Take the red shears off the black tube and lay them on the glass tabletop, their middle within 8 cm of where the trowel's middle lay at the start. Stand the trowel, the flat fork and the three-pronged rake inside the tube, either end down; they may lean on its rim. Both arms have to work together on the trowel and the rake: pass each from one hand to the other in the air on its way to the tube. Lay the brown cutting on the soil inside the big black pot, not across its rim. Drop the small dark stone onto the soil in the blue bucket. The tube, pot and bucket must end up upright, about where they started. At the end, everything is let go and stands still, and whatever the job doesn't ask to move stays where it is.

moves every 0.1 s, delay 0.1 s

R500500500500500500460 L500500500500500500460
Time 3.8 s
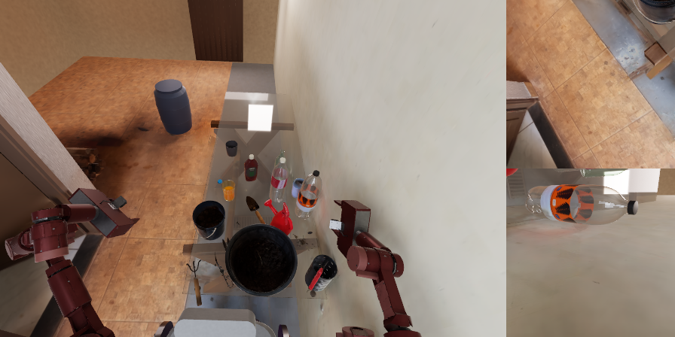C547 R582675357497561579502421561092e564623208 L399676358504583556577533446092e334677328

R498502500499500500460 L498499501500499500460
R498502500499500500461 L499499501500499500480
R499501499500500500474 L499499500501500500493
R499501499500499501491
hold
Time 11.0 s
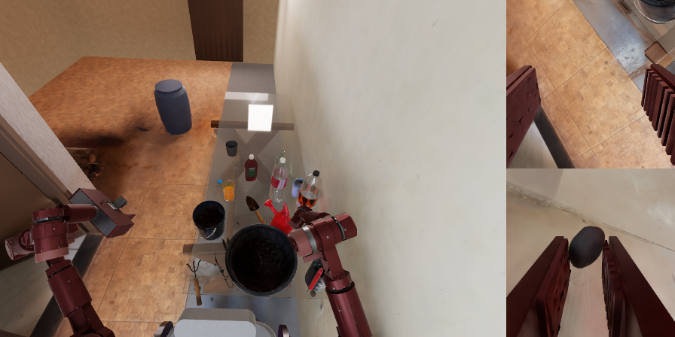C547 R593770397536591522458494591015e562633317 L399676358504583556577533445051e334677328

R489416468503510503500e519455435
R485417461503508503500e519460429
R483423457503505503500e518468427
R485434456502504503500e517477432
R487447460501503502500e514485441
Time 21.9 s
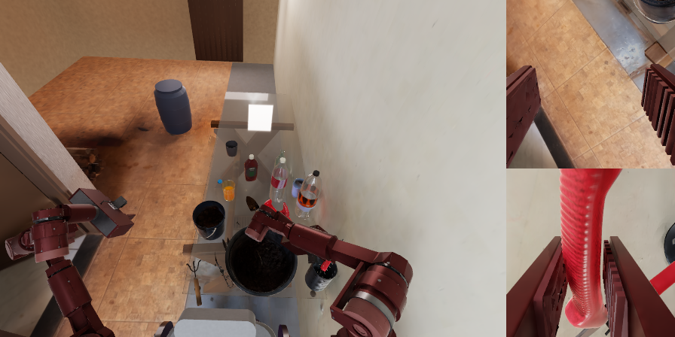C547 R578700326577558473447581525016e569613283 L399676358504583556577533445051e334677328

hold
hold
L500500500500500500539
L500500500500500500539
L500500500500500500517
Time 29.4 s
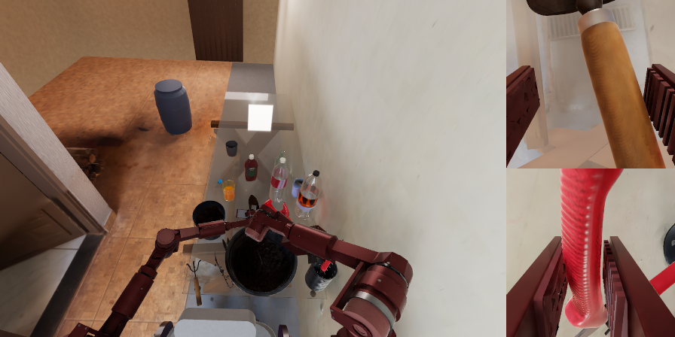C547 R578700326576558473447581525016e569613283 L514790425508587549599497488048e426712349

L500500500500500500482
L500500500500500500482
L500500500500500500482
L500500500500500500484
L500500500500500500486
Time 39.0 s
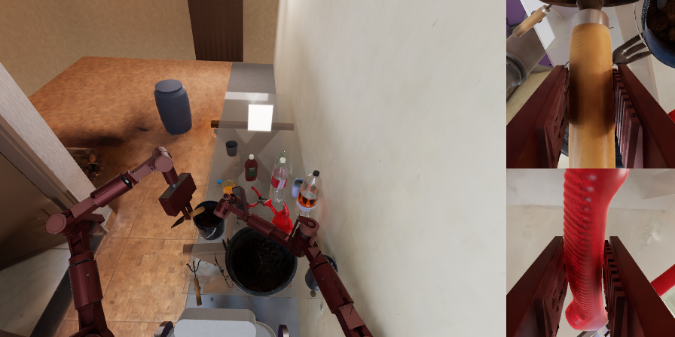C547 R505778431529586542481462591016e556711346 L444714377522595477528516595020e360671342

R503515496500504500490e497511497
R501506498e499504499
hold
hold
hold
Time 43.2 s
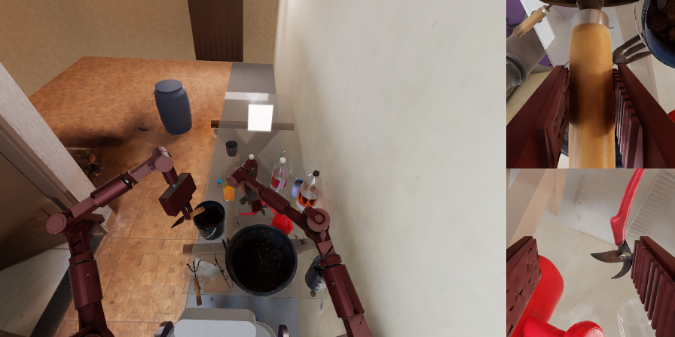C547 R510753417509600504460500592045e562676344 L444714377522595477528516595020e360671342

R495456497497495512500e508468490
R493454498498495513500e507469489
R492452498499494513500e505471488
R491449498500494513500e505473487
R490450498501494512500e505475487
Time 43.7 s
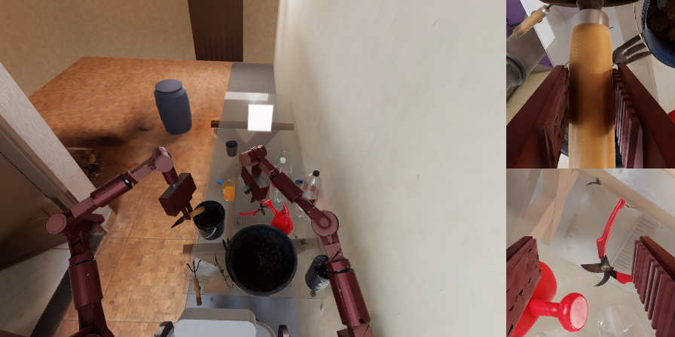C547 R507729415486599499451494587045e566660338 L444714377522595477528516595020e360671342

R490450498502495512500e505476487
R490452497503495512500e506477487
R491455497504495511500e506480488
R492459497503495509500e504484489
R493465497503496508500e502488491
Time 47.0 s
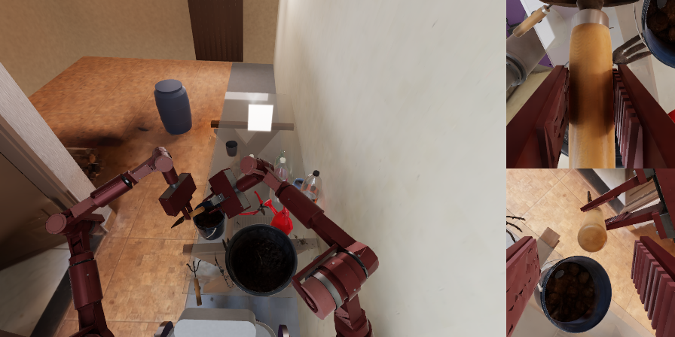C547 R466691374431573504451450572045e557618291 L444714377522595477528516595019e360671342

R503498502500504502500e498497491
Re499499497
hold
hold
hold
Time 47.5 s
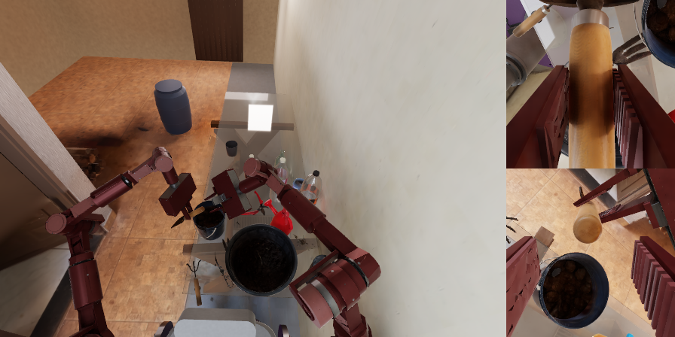C547 R467691375430571507456449574045e555617288 L444714377522595477528516595019e360671342

hold
R492510501e499503506
R474529502500500499500e499509521
R459538501e499514531
R465528499500499501500e499513526
R485511499e500506511
R497503500
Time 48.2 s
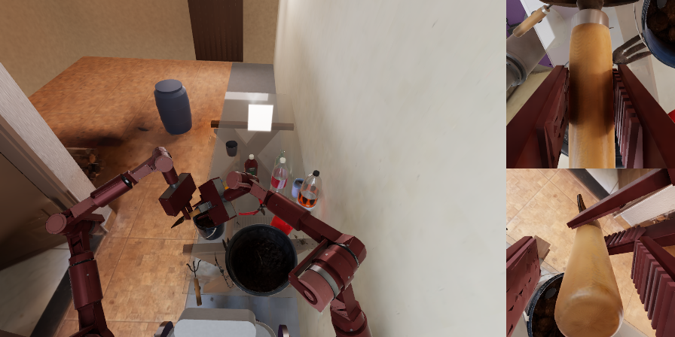C547 R453703375430571507456449574045e555622297 L444714377522595477528516595019e360671342

hold
hold
hold
R500500500500500500493
R500500500500500500493
R500500500500500500487
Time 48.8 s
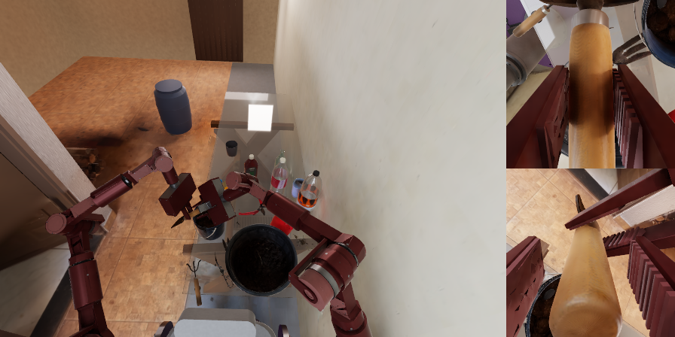C547 R453704375430571507456449574040e555622297 L444714377522595477528516595019e360671342

R500500500500500500487
R500500500500500500487
R500500500500500500487
R500500500500500500487
R500500500500500500488
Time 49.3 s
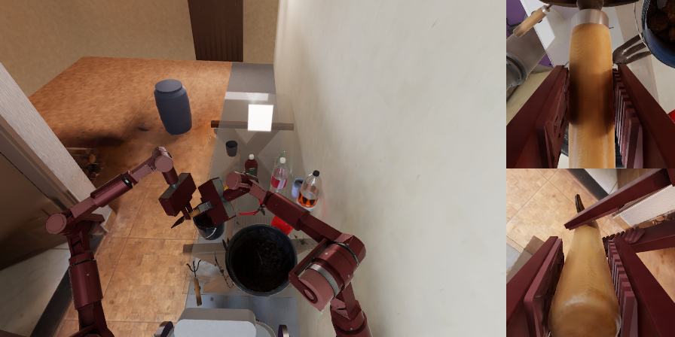C547 R453703375430571507456449573020e555622297 L444714377522595477528516595019e360671342

R500500500500500500493
R500500500500500500493
R500500500500500500493
hold
hold
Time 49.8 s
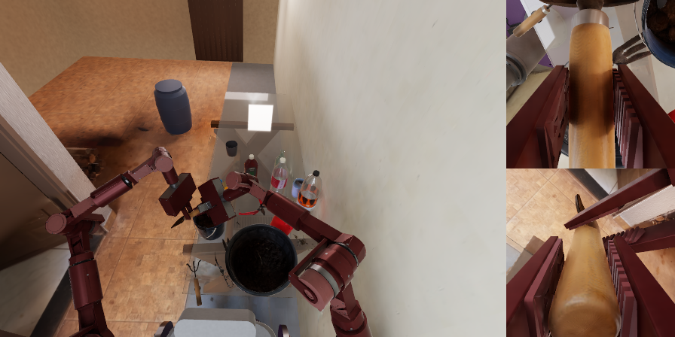C547 R453703375430571507456449573020e555622297 L444714377522595477528516595019e360671342

hold
L499500500500500500531
L500500500500500500531
L500500500500500500513
hold
hold
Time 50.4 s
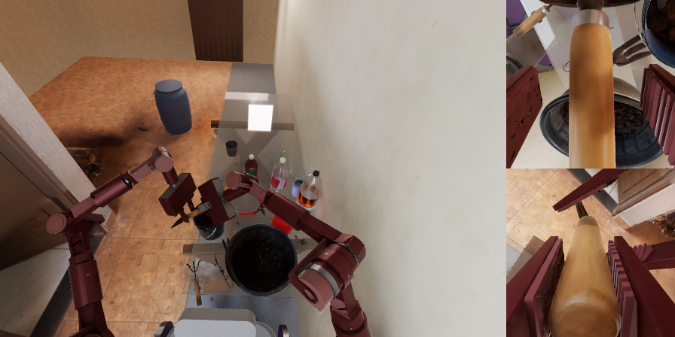C547 R453704375430571507456449573020e555621296 L444714377522595477528516595049e360671342

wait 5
R515500501500501497490e502496493
R556499503500506488490e509485475
R609493502500512478490e519475453
R655482494499519472490e527471433
R685473475496528471490e531474418
R610479480498518484490e518487448
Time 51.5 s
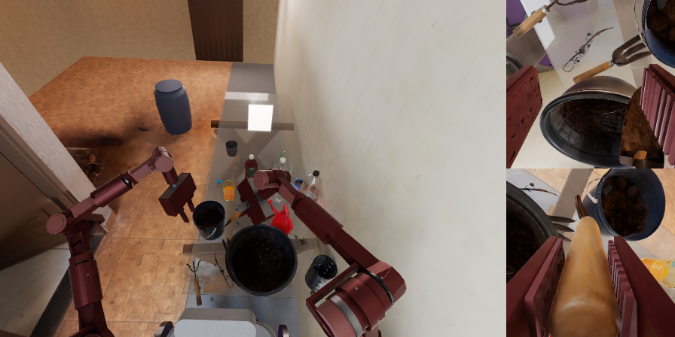C547 R507700372462591517460467585020e563612276 L444714377522595477528516595049e360671342

R609478466496521486490e518493448
R655473432492533482490e526496422
R598480454496520490490e517499448
R575488451496518494490e515504456
R588491433494524493490e517508447
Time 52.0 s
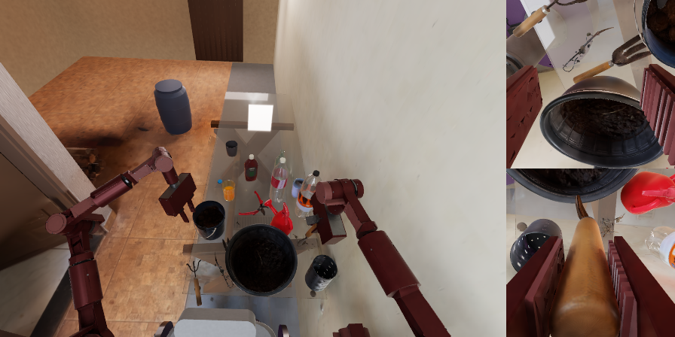C547 R568688347494598517494483598020e573609244 L444714377522595477528516595049e360671342

R562493449496517496490e513507461
R520496482499506499490e505503486
R503500497
hold
hold
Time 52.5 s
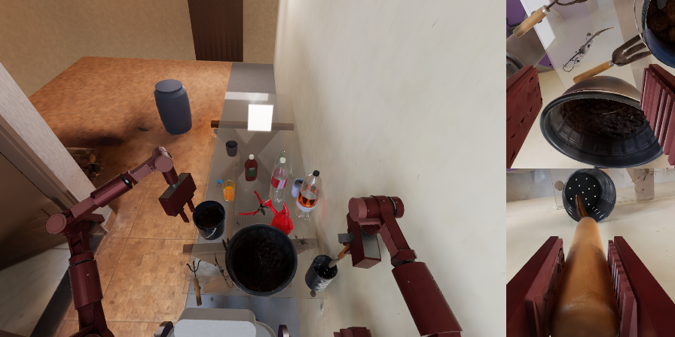C547 R588686331502599512512488598020e576611231 L444714377522595477528516595049e360671342

hold
R499516502e495499503
R497550504e485499509
R498573500e478499514
R502560496e481499512
R502524498e492500506
R500504499
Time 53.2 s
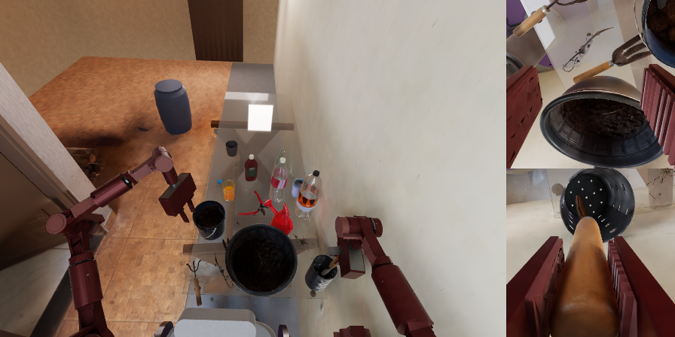C547 R587711331502599511512488599020e570610236 L444714377522595477528516595049e360671342

hold
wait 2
R500508502e500499505
R499527504e499497514
R498546503e499496523
R499554500e499496528
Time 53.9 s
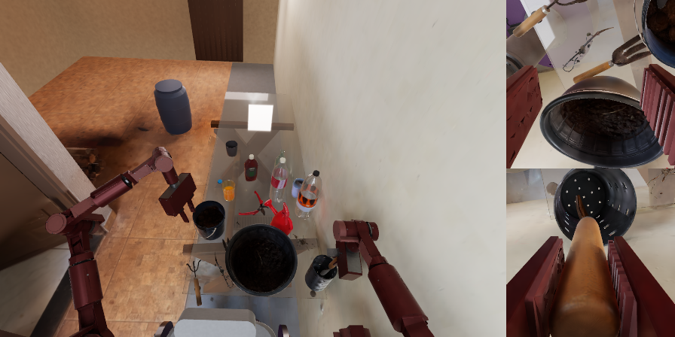C547 R588719332502599513513487598020e569610239 L444714377522595477528516595049e360671342

R500549496e498497527
R500532495e499498518
R500513497e500499508
R500502500
hold
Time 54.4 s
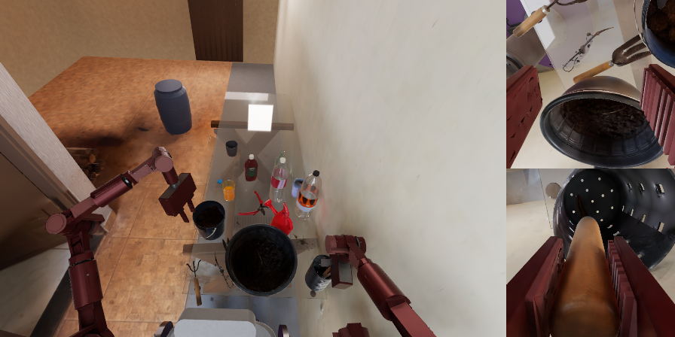C547 R588736331502599512512488599020e569609248 L444714377522595477528516595049e360671342

hold
hold
R500500500500500500526
R500500500500500500526
R500500500500500500509
hold
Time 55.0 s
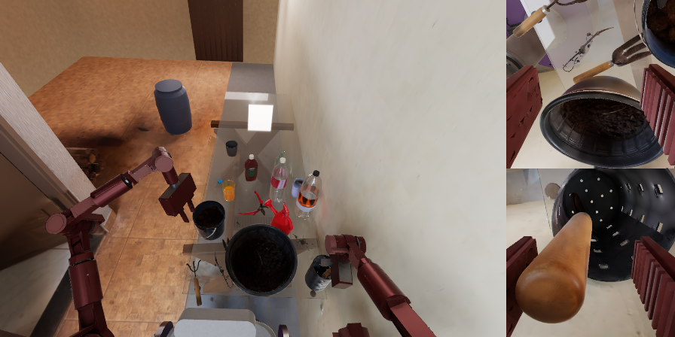C547 R587736331502599512512488598045e569609248 L444714377522595477528516595049e360671342

hold
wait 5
R500491501e500500495
R500470501e501502482
R500455500e501503473
R500463500e501503479
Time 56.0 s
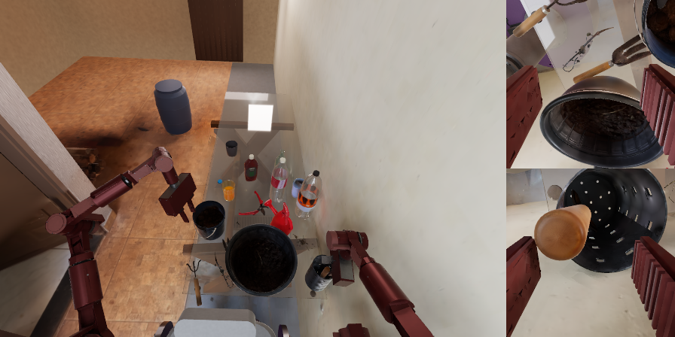C547 R587728331502599511512489599045e569609245 L444714377522595477528516595049e360671342

R500484500e500501491
R501497500
hold
hold
hold
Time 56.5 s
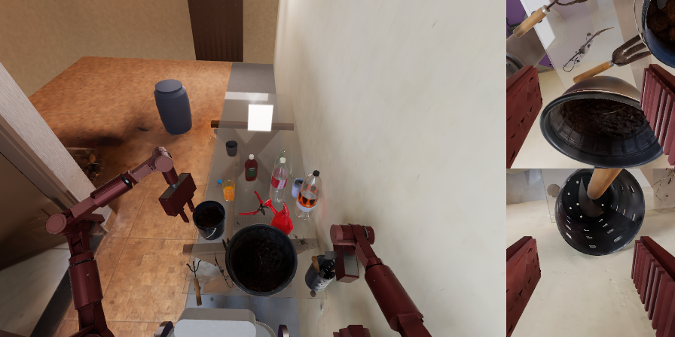C547 R587721331502599513512487598045e569610239 L444714377522595477528516595049e360671342

hold
L500507497501503500500e498505501
L500524488502512501500e497516504
L499544477503523503500e496529508
L500556468504531503500e496540510
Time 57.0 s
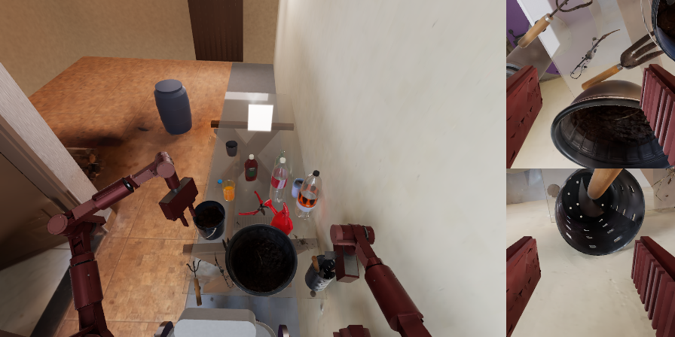C547 R587721331502599513512487598045e569610239 L444721373518596476541515590049e359676343

L500561461505536501500e494549509
L499559458506539499500e493553506
L500551458506537497500e493551502
L501542461506532496500e494546499
L501530470505525496500e495537498
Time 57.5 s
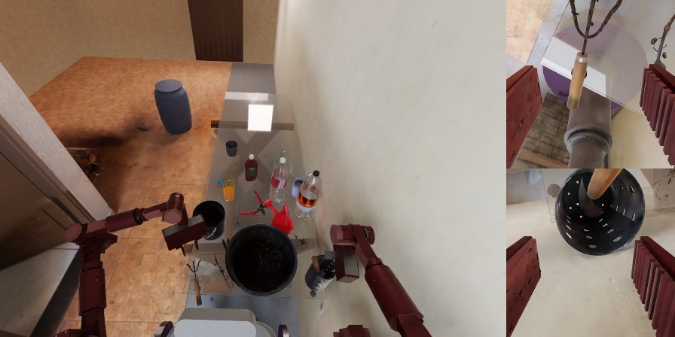C547 R587721331502599513512487598045e569610239 L443750352504598481589505545049e356699346

L501517482503515497500e498523498
L500507492501505499500e499509499
hold
hold
hold
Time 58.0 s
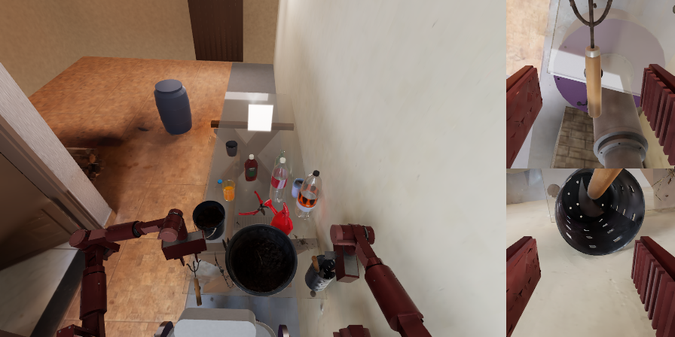C547 R587721331502599513512487598045e569610239 L443757345504599484596500527049e355710345

hold
L504523497500499501500e500507499
L510571484501496501500e498524496
L513600464500496500500e496537492
L510578461e498530493
L504533480e500513497
L500506495
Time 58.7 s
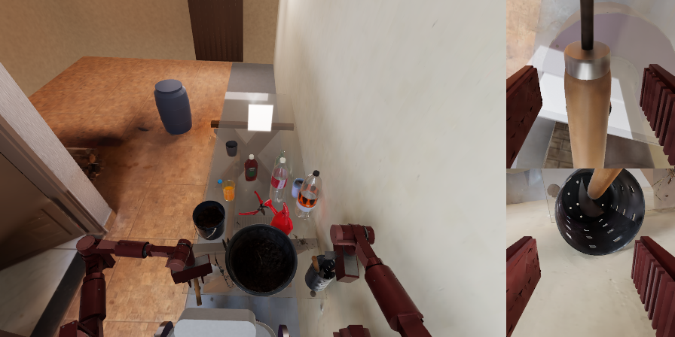C547 R587721331502599513512487598045e569610239 L448790333504599484595501531049e354720343

hold
hold
hold
L500500500500500500491
L500500500500500500491
L500500500500500500482
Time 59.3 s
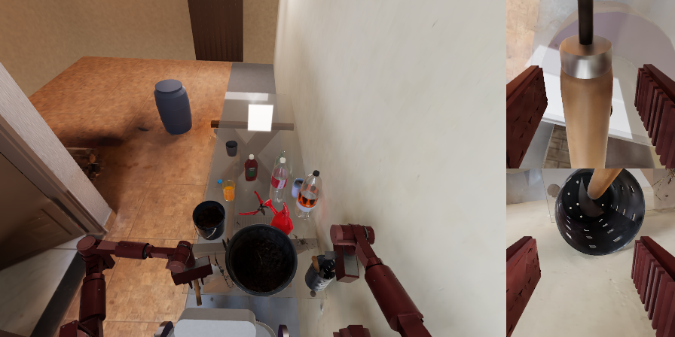C547 R587721331502599513512487598045e569610239 L448791332505599484595501531043e354721343

L500500500500500500482
L500500500500500500482
L500500500500500500483
L500500501500500500486
L500500501500500500491
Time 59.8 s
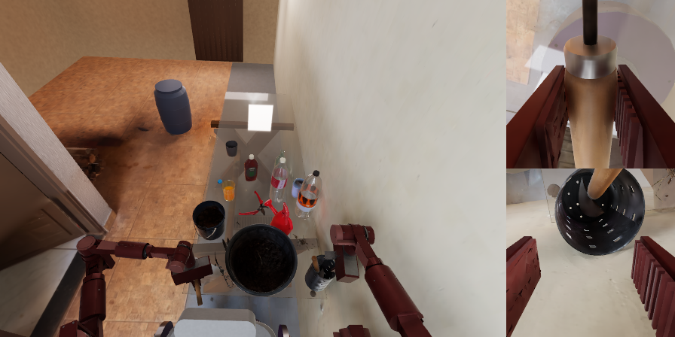C547 R587721331502599513512487598045e569610239 L448791332505599484595501531020e354721343

L500500500500500500491
L500500500500500500491
hold
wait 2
L502491507499496499490e498498499
L507468523496483496490e496492499
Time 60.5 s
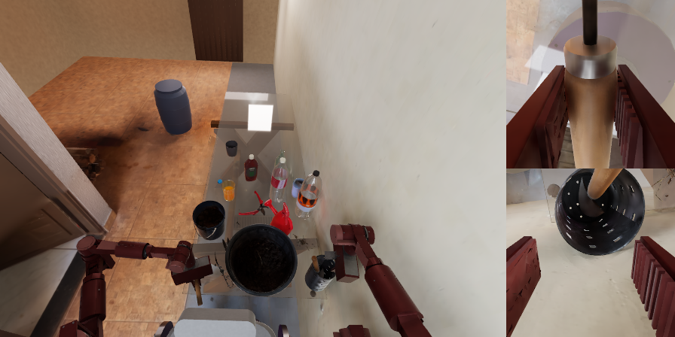C547 R587721331502599513512487598045e569610239 L448790333505599484595500532020e354720343

L512438539493471493490e493486499
L514414544489465490490e493482500
L513403538487467486490e493482499
L508410526487475486490e493485499
L503440514491485491490e496490499
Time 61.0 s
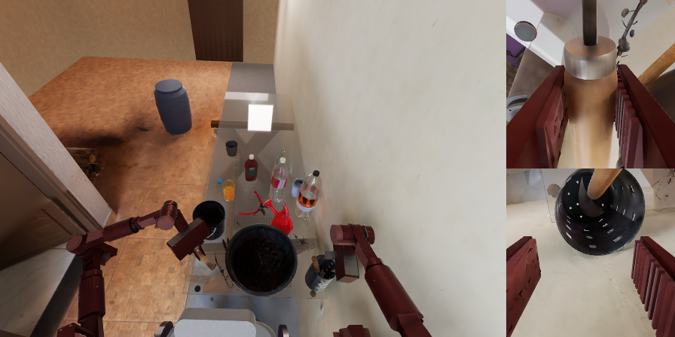C547 R587721331502599513512487598045e569610239 L455751352532592476564498577020e351714343

L501476505497495496490e499496500
L500496501
hold
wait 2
L508493502498500495490e501501500
L527473511494498484490e502504501
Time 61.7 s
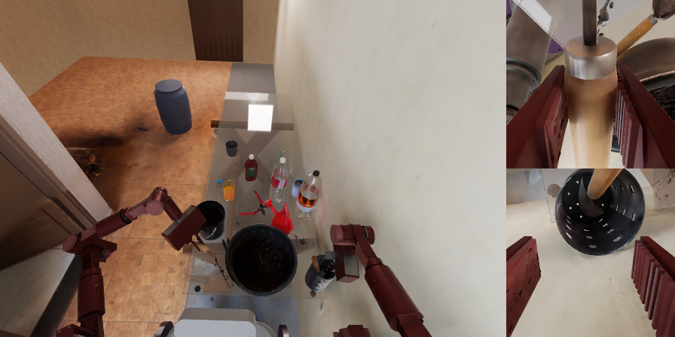C547 R587721331502599513512487598045e569610239 L456739354541587474557498582020e350712343

L544447526489494471490e504506502
L547425542488491462490e504509502
L535417554489488461490e504510501
L520425554491488466490e504508501
L508452538494492479490e503505501
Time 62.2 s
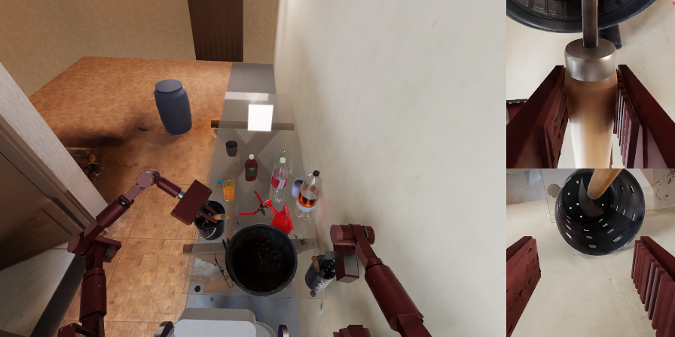C547 R587721331502599513512487598045e569610239 L475706374585544470539486591020e352715343

L502482516498497492490e502501501
L500497502
hold
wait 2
R494497505501497500500e500500502
R480490520503490500500e500499507
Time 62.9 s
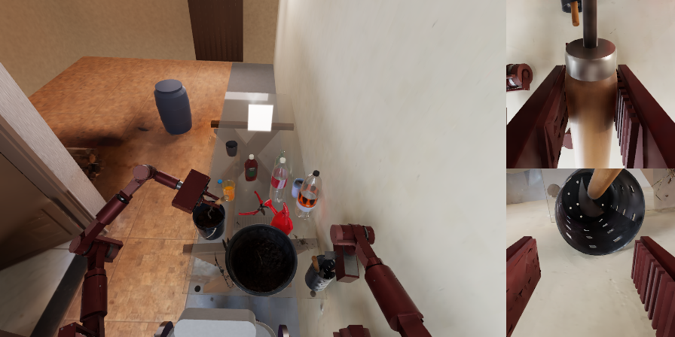C547 R587720332502599513512487598045e569610240 L477697381591531473532485593020e352716344

R460480538505481501500e500498515
R438471550507473502500e499497522
R420464554509467503500e499498525
R404458553511463504500e499498528
R394451547513461506500e499499530
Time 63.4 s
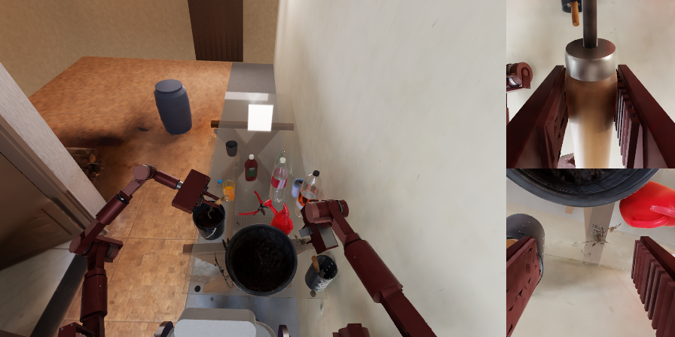C547 R557705356491597524466474590045e569609249 L477697381591531473532485593020e352716344

R391448536513462507500e498500530
R393445525514465508500e498501529
R406447514513469508500e499502526
R421451507511473508500e498502523
R442462502509480506500e498502518
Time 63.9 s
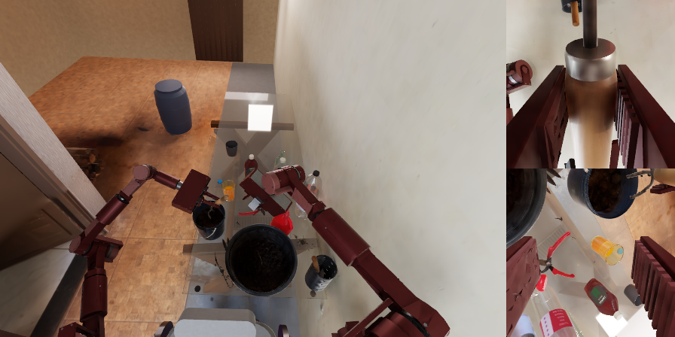C547 R502677372460586531424449542045e568609263 L477697381591531473532485593020e352716344

R467477500505490504500e499501509
R488492499502497502500e500501504
hold
hold
hold
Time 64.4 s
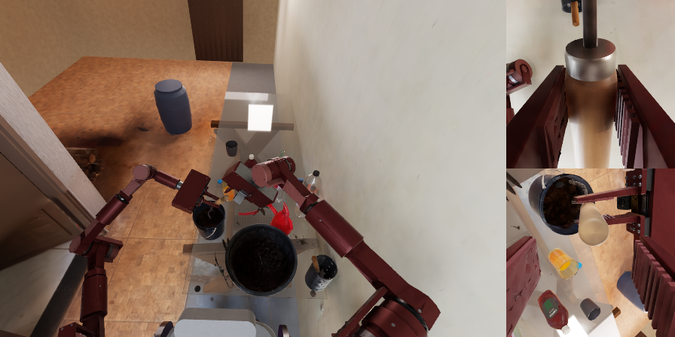C547 R490669372451582530422443528045e568610268 L477697381591531473532485593020e352716344

hold
R490512505e493502508
R473536512e480506518
R471542511e478507519
R486522504e488504510
R497505501
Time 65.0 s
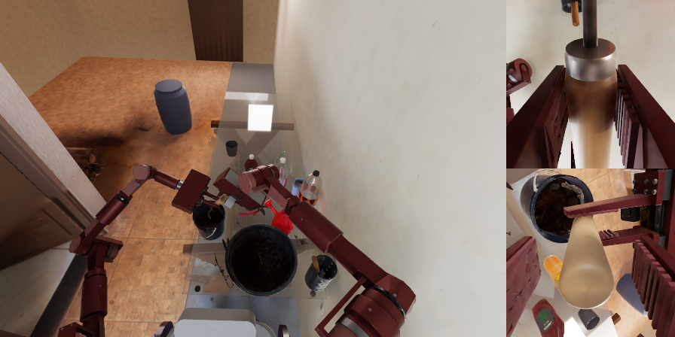C547 R481682376451582530422444527045e563612273 L477697381591531473532485593020e352716344

hold
hold
hold
hold
R500500500500500500493
R500500500500500500493
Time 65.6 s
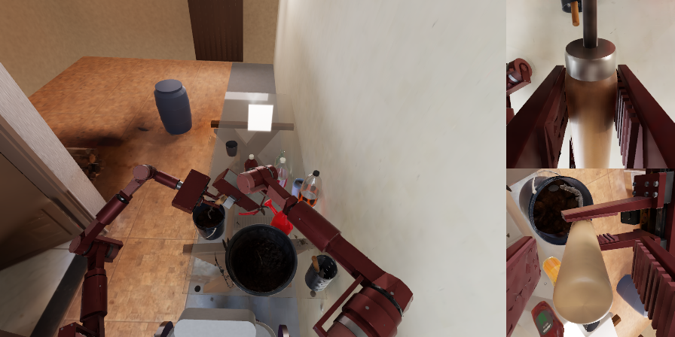C547 R481682376451582530422444527043e562612273 L477697381591531473532485593020e352716344

R500500500500500500487
R500500500500500500487
R500500500500500500487
R500500500500500500487
R500500500500500500487
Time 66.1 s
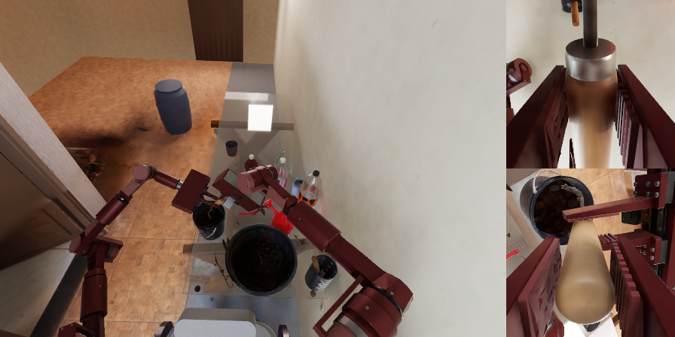C547 R481682376451582530422444527022e562612273 L477697381591531473532485593020e352716344

R500500500500500500488
R500500500500500500493
R500500500500500500493
R500500500500500500493
hold
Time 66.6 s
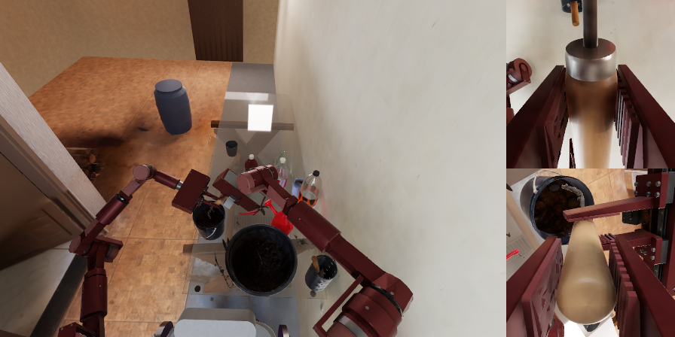C547 R481682376451582530422444527021e562612273 L477697381591531473532485593020e352716344

hold
hold
L500500500500500500531
L500500500500500500531
L500500500500500500513
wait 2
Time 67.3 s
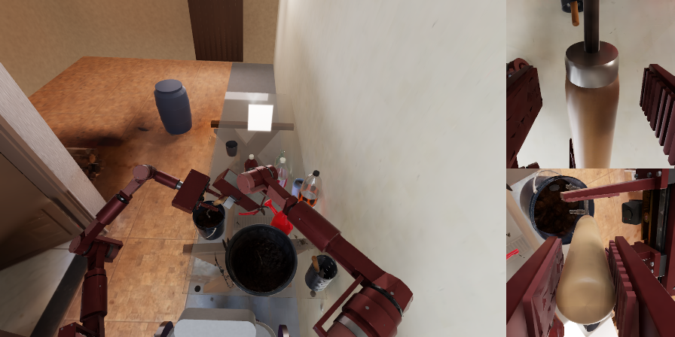C547 R481682376451582530422444527021e562612273 L477697381591531473532485593049e352716344

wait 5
R509502501498502499490e501500500
R534506504495509496490e502498495
R567510506491519492490e503497488
R595510504488529490490e504496482
R615507496486536490490e504495478
R626502483485541491490e504496475
